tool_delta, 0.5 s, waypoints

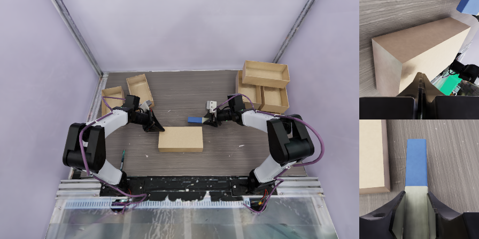R 115 790 442, -87 46 17, 12 -15 98, 30. L -109 775 385, 72 67 16, 65 -74 18, 0. Camera 856, -2 87 49, 100 3 0

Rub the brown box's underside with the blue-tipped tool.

R562442421488459401470
